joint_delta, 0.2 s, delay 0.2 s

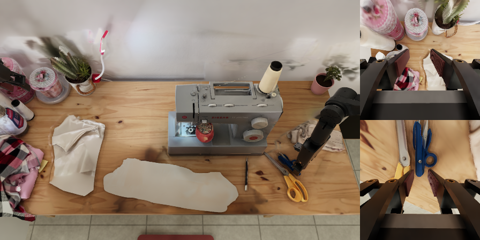R joints -4 26 -28 -95 100 55 7, 343 -494 40, -13 -11 -99, 65 -76 0, 33. L joints 43 48 -88 -89 -51 113 -34, 560 544 270, 28 1 -96, 4 -100 0, 50. Camera 24 -28 1050, 47 0 -88, 1 -100 0

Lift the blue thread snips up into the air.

R498497498499501499497499 L500500500500500500500501
